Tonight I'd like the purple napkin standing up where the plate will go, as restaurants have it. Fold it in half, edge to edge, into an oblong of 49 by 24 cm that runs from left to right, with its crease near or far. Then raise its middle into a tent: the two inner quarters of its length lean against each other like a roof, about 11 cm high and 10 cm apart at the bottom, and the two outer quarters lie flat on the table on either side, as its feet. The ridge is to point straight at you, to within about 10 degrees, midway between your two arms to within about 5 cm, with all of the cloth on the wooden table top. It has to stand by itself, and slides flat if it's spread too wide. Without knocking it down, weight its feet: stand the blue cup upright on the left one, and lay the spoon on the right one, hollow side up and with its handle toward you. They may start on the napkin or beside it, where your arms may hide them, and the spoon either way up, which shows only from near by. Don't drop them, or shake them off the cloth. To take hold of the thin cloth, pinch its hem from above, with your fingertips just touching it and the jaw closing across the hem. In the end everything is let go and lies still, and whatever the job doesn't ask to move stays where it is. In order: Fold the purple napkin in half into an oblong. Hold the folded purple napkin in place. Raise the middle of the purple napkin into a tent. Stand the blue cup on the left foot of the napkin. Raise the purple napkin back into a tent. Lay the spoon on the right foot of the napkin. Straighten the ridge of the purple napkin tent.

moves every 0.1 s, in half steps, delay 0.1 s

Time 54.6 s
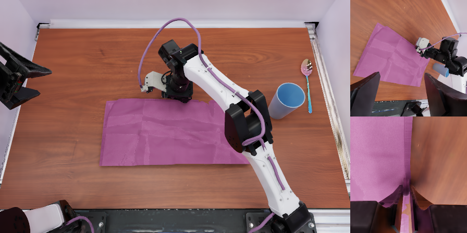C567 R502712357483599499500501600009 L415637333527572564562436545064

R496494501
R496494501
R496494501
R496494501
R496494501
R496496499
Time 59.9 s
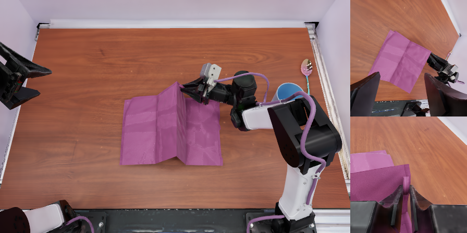C567 R500689357406507533533492594009 L415637333527572564562436545064

R503504505
R503502505
R501502504
hold
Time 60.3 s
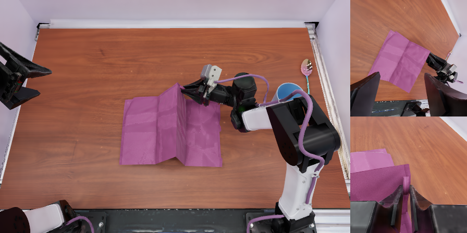C567 R500689357406507535534492594009 L415637333527572564562436545064

hold
hold
hold
hold
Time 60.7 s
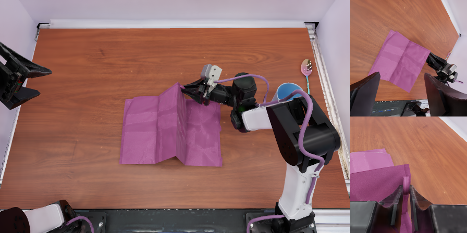C567 R500690358407507535535492593009 L415637333527572564562436545064

hold
R500502498500498500514
R502500498
R502500498500498500515
hold
R508496499
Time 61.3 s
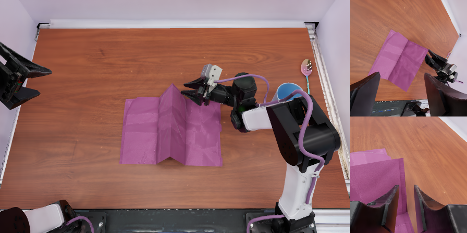C567 R501690358407507536535492593024 L415637333527572564562436545064

R514492498
R531482498
R543472496
R555446499502500500500
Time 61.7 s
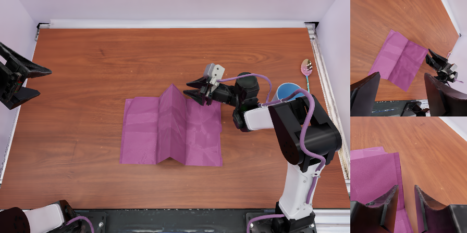C567 R505691359408509537537494593024 L415637333527572564562436545064

R558418502506502501500
R558388516508510499500
R557376526506518497500
R565374539495532493507
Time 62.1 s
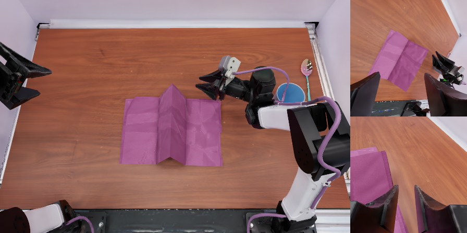C567 R515679361410508543542493590024 L415637333527572564562436545064

R575370555487546488507
R597380556476562483509
R619398547465574477505
R639438517449580471508
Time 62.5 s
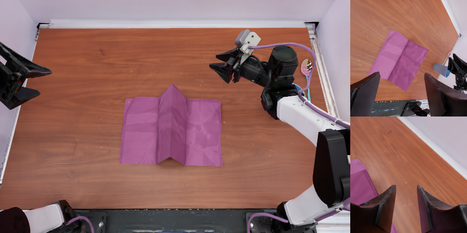C567 R527659370424515563563494577034 L415637333527572564562436545064

R652470493438584467505
R659506457427582462507
R661528429421578457500
R655548400417570454500
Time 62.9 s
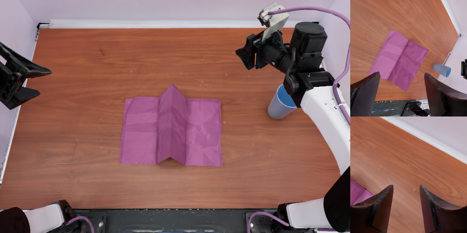C567 R548654371457544579588500548043 L415637333527572564562436545064

R650560379416564452500
R628564374419552457500
R610562376425542459500
R580550402442528470500
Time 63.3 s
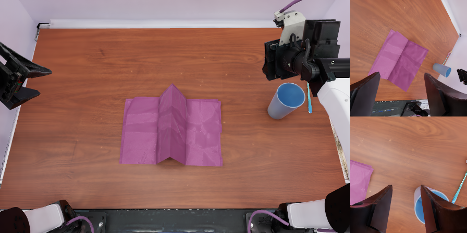C567 R567661356490576564597494523043 L415637333527572564562436545064

R557544425453518477500
R533526452470510486500
R518504474485506492500
R510490489497502495500
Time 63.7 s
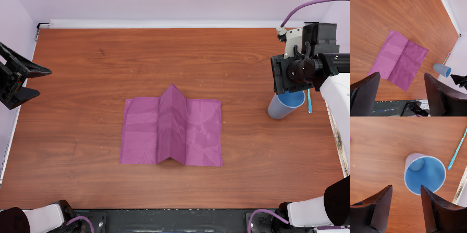C567 R573669347501588547598490517043 L415637333527572564562436545064

R506484499
R504484501
R504484501
R504484503
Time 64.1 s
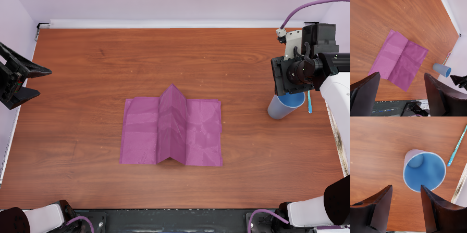C567 R574668347502589546598489517043 L415637333527572564562436545064

R502488502
R502492500
hold
hold
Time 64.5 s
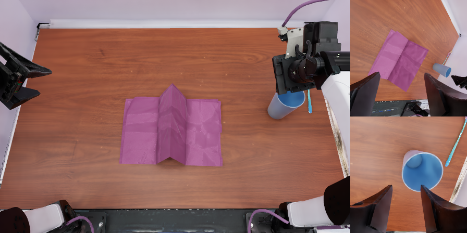C567 R574667347502588547598488517043 L415637333527572564562436545064

hold
R500506500
R500512500
R498530502
R497550504
R497566506
R498566512
R498562518508500499500
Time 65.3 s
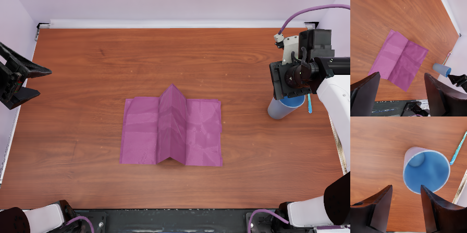C567 R574676345502590543598489517043 L415637333527572564562436545064

R497556522508500499500
R497550522508500499500
R495548520508500499500
R496544518506500501500
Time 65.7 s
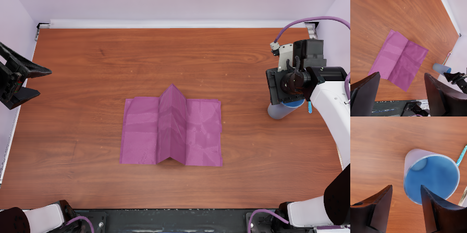C567 R575682346503589545598488516043 L415637333527572564562436545064

R496540514
R496528514
R494524511
R495524507502498500460
